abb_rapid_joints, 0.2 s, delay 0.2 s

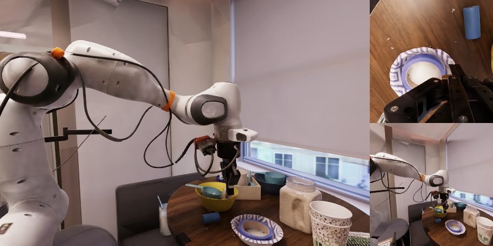R joints -11 -7 4 -118 0 114 15, 528 -67 135, 5 0 -100, 36 93 2, 3. Camera 132 -539 392, 45 89 -6, 89 -45 -1
MoveAbsJ [-11.1,-6.6,3.8,-117.5,-0.1,113.7,14.9], vmax, fine, tool0;
g_MoveTo 2.7;

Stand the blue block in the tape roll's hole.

MoveAbsJ [-6.8,-26.0,5.2,-149.7,-0.7,146.9,13.3], vmax, fine, tool0;
g_MoveTo 47.3;
